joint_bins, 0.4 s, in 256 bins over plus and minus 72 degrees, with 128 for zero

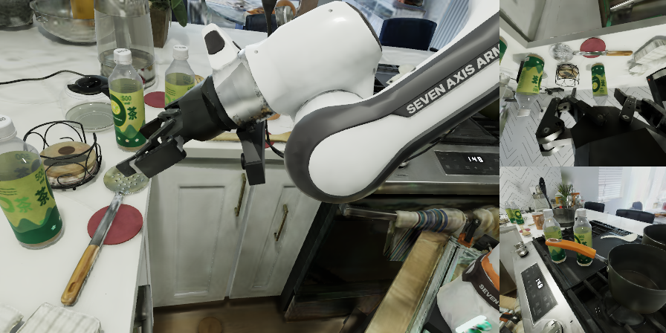R joints 25 6 16 -131 15 189 -14, 548 433 161, 60 49 -63, -62 78 2, 89. Camera 210 625 461, 44 -64 -63, -74 -66 15

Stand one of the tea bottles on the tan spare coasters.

135 138 126 137 130 137 125 255
